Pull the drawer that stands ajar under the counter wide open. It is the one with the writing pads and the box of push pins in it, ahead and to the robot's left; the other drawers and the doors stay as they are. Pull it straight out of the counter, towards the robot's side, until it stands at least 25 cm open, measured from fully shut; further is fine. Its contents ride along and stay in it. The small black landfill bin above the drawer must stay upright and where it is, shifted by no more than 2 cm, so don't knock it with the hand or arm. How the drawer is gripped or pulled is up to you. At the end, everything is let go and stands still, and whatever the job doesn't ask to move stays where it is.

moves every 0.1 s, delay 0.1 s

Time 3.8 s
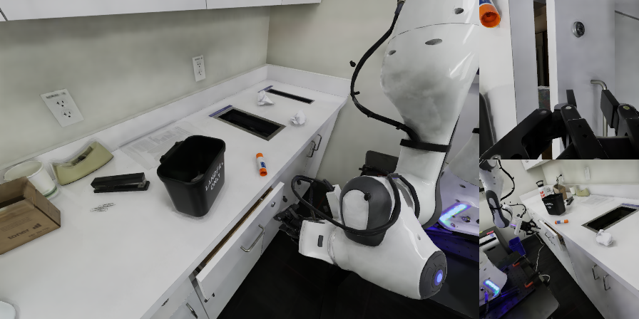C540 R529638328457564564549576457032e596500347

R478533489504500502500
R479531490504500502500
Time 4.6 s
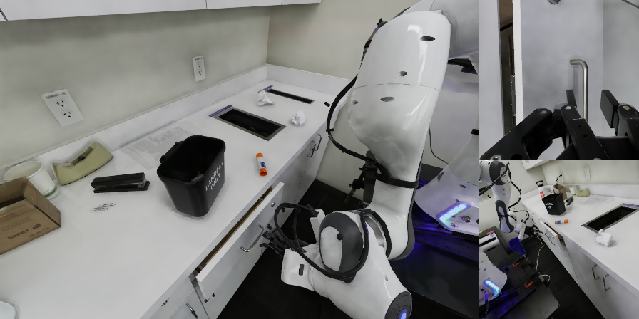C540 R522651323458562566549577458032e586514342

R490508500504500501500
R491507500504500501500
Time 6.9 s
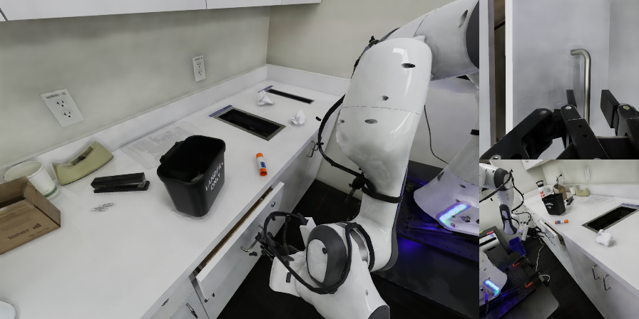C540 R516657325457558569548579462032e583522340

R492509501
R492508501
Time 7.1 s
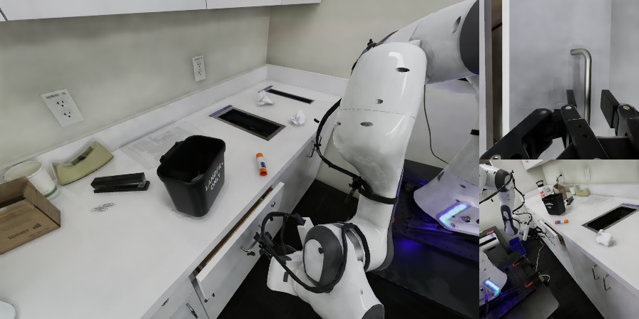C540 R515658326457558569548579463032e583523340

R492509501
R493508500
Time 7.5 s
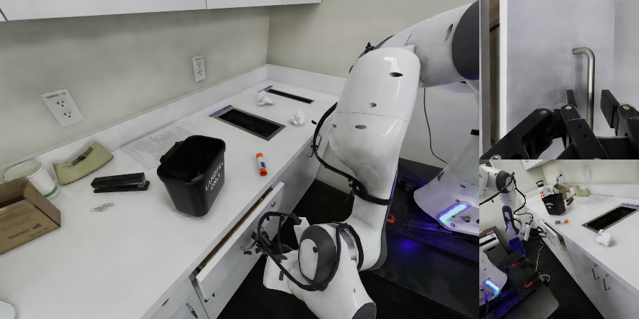C540 R513659327458558570548580463032e582524340

R495506497
R496505497497499500500
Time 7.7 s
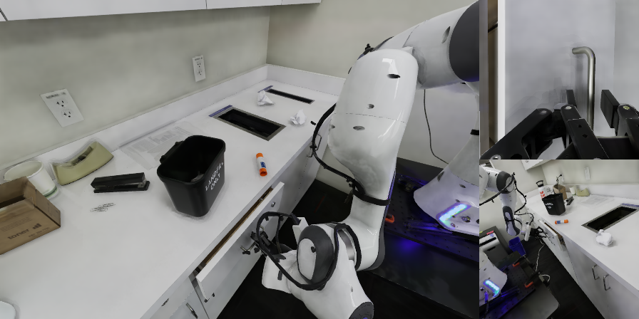C540 R513660327458558570548580463032e582525340

R497504497497499500500
R498504497
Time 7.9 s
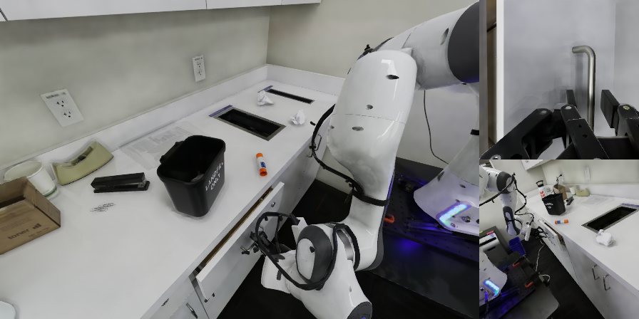C540 R512660327458558570548580463032e582525340

R498503497498499500468
R498503497498499500468
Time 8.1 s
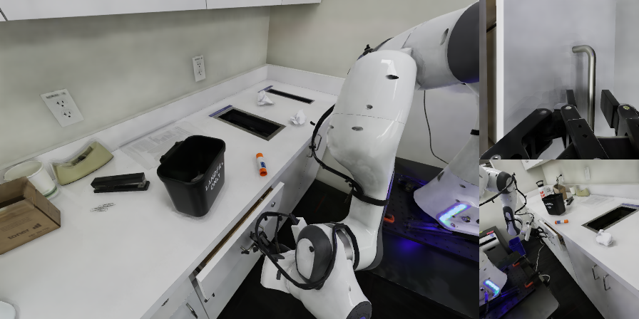C540 R512660327458558569548579462023e582525340

R499502497498499500472
R499501498499499500483
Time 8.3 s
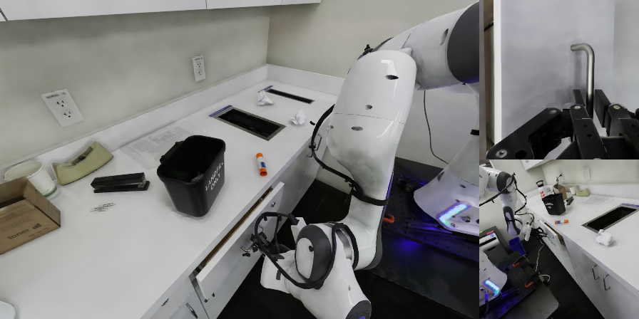C540 R512661327457559568548579462008e582525340

R499500499499499500492
R499500499499499500491
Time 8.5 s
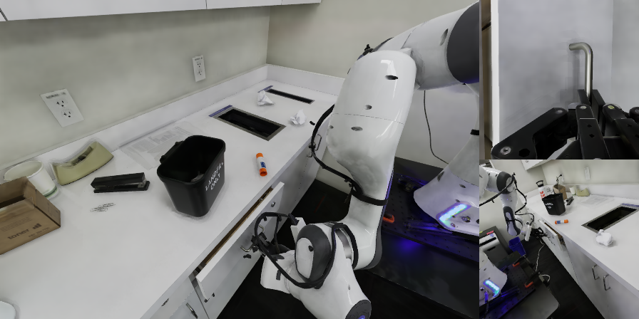C540 R512661327457559568548579462009e582525340

R499500499499499500491
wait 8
R505500495
R511500490
R522500481
R534500472
R536500470
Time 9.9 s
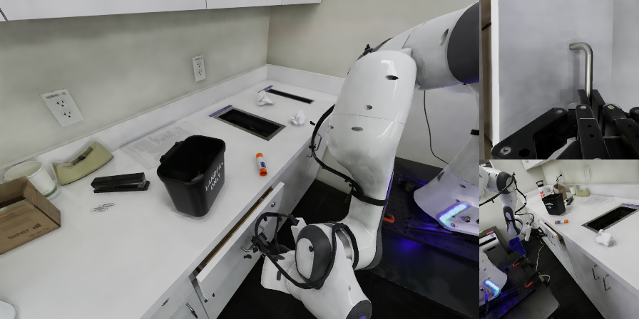C540 R513661326457559569548579462009e582525339

R544500463
R549500460
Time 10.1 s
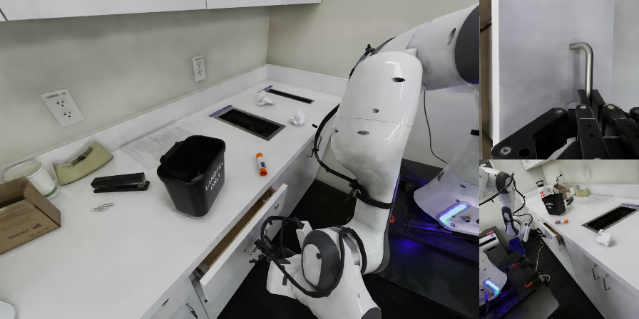C540 R517661323457558569548580463009e582524337

R552500457
R545500463
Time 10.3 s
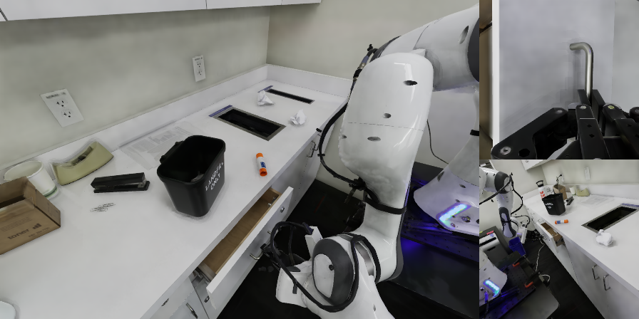C540 R522661319456558569548580463009e583524334

R545500463
R545500463
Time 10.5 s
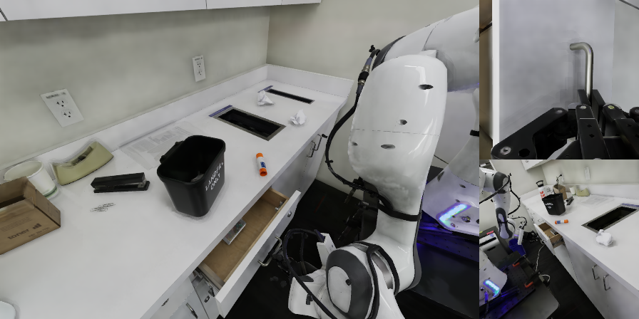C540 R528661314456558569548580463009e583523331

R547500462
R540500468
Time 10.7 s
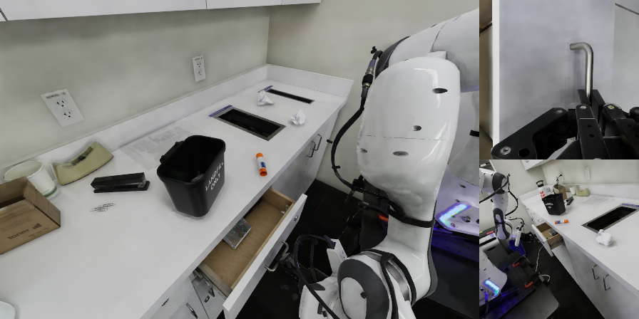C540 R532661310456558569548580463009e584523329

R542500466
R544500465
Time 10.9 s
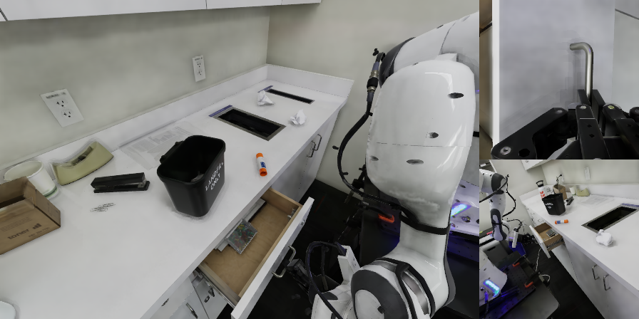C540 R537661307456558569548580463009e584523326

R545500463
R540500467
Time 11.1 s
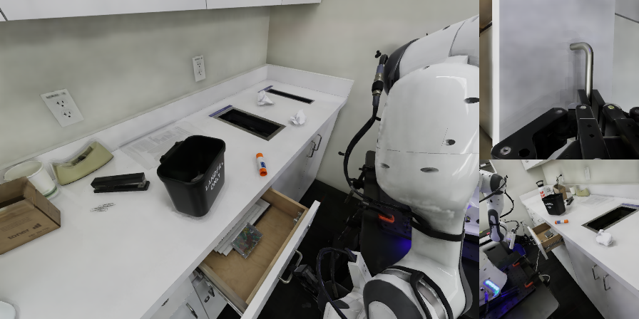C540 R542661303456558569548580463009e585523324

R538499469
R534499473
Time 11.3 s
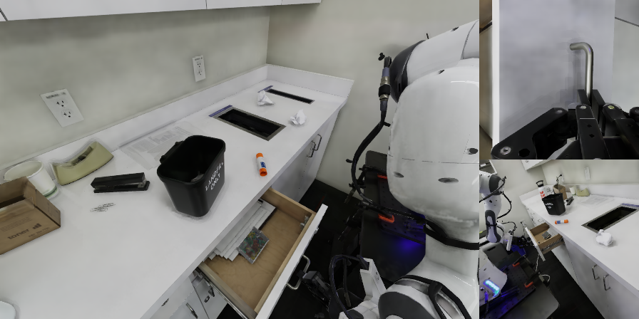C540 R546661299456558569548580463009e586523321

R530499476
R526499479
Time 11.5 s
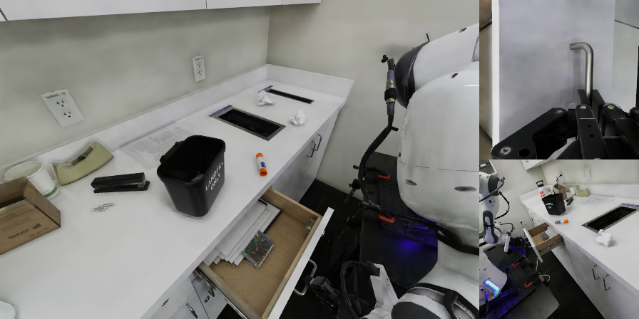C540 R550661297456559568548579463009e586523319

R523499481
R519499484
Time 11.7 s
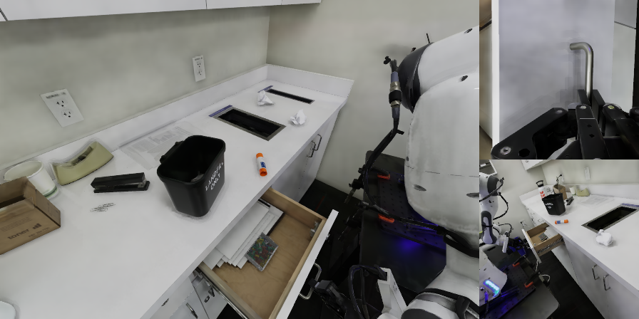C540 R552661295456559568548579463009e587523318

R518499485
R518499486
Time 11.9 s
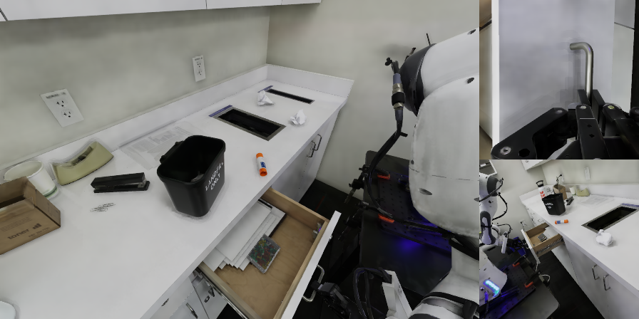C540 R553661294456559568548579463009e587523317

R518499486
R519499485
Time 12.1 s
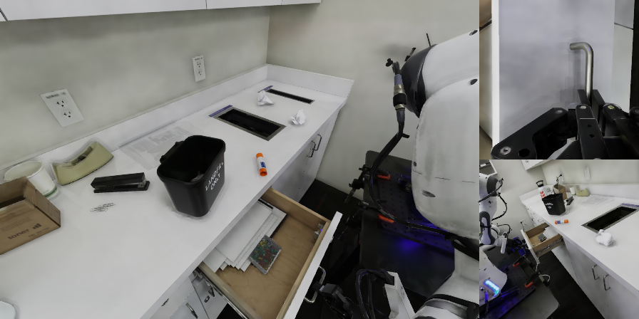C540 R554661293456559568548579463009e587523316

R519499485
R517499486
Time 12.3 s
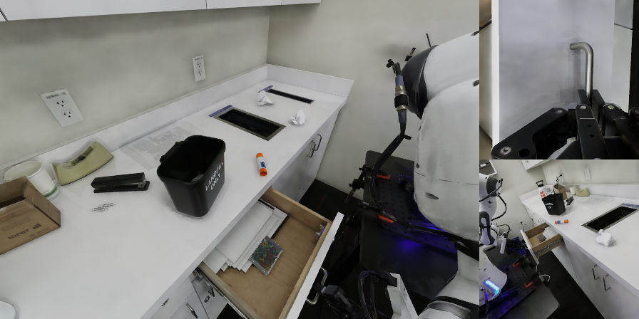C540 R555661292456559568548579463009e587523316

R515499488
R513499490
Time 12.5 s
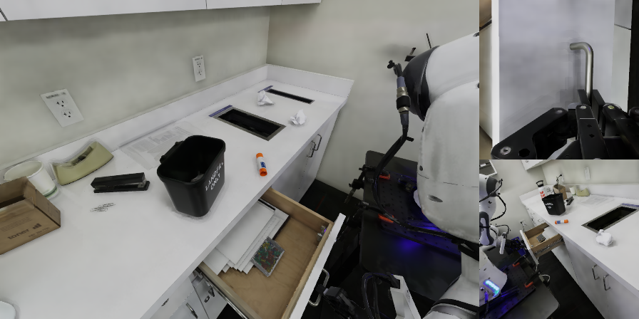C540 R556661292456559568548579463009e587523315

R511499491
R511499492
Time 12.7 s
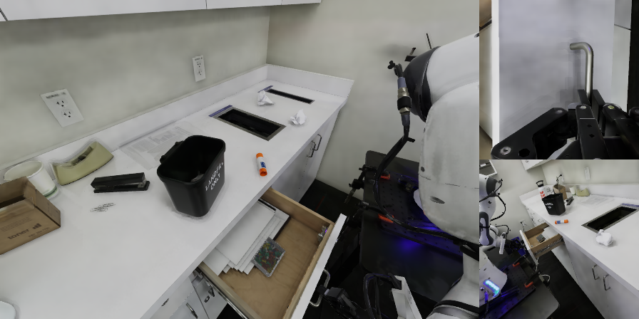C540 R556661291456559568548579463009e587523315

R511499492
R511499492
R510499492
R509499493
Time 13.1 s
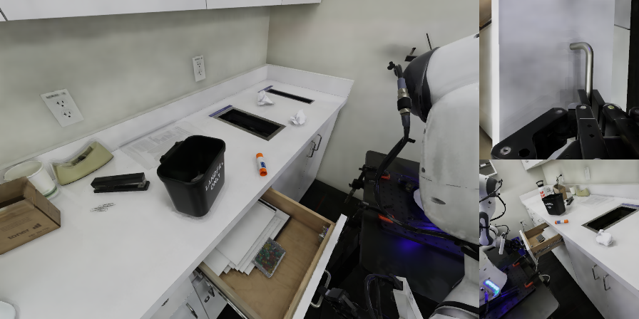C540 R557661291456559568549579463009e587523315

R508499494
R507499494499501500521
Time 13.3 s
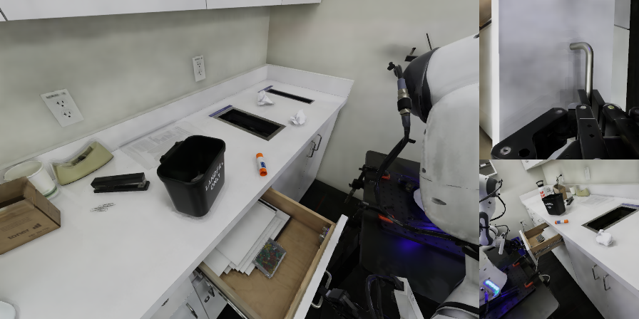C540 R557661291456559568549579463009e587523315

R507499494499501500521
R507499494499501500521
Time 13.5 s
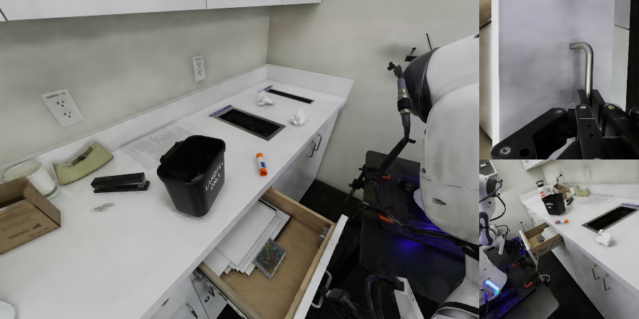C540 R558661289456560567549578462024e588523315

R504499499500502501511
R501498505
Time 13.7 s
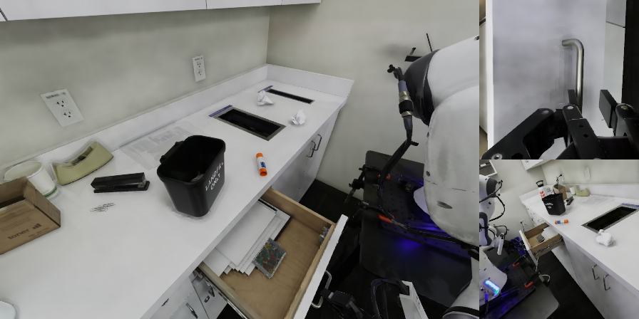C540 R559661288456560566549578462030e588523314

R499498507
R498498507
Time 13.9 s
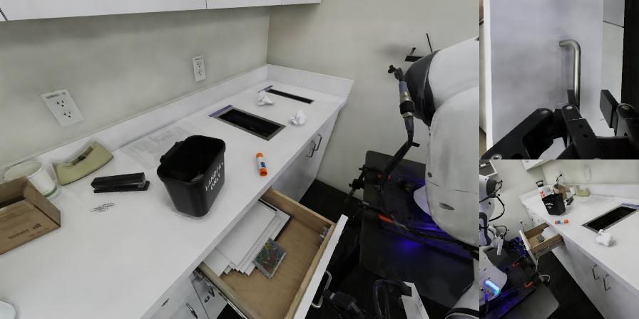C540 R559661288456560567549578461030e588524314

R498498506
R498499505
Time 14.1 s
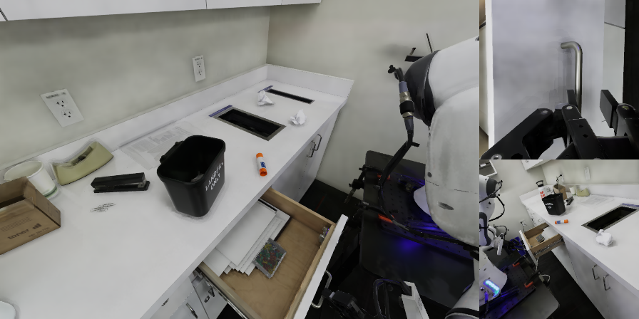C540 R559661289457560567548579461030e588524314

R499500503
hold
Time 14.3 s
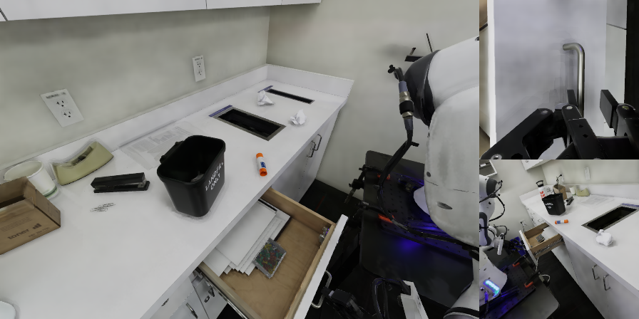C540 R559661289457559568548579462030e588524314

hold
R503496497500500500514
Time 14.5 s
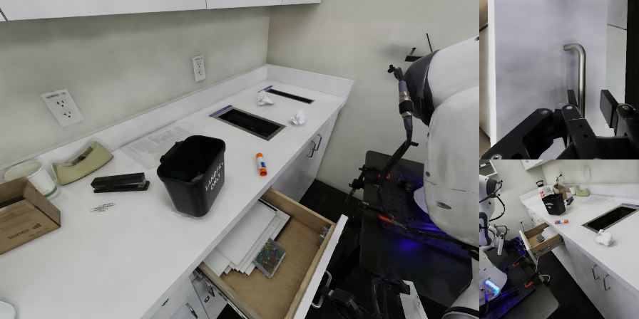C540 R559661289457559568548579462030e588524314

R507493494500500500514
R512487490500500500533
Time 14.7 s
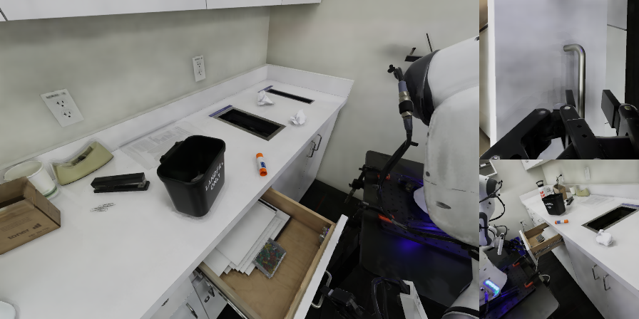C540 R559661289457559568548579461043e588524314

R515482486500499500522
R515481486500499500540
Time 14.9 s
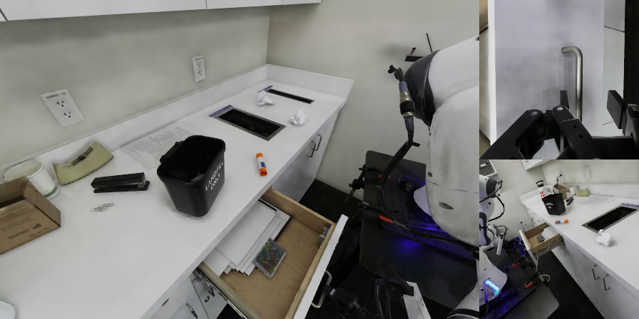C540 R562659287459560569548578460059e588523314

R513481488500498501534
R508484492500498501524
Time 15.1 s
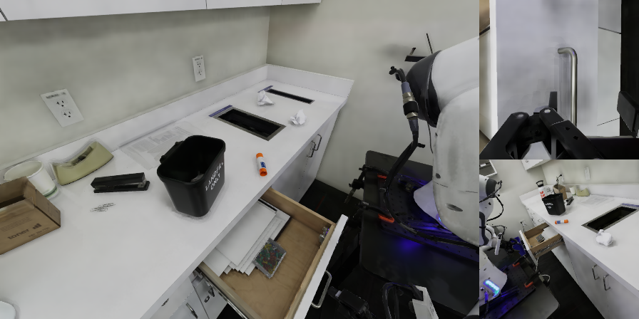C540 R563658286459560569548578460073e588523313

R505487497501498502515
R502489499501498502505
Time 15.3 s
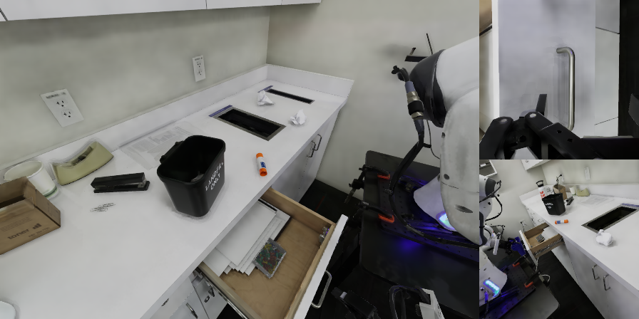C540 R564657285459560568548578460088e589522313

R502490500
R501491500
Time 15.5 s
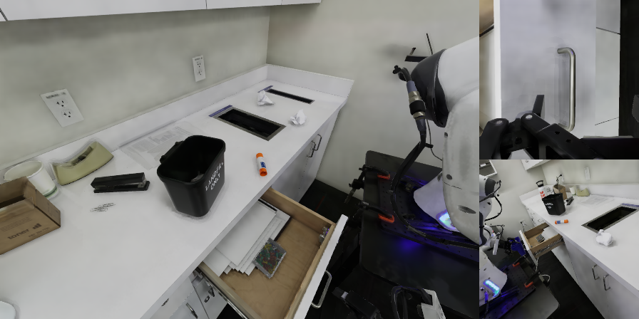C540 R564657285459560569548578460088e589522313

R501491500
R501492500
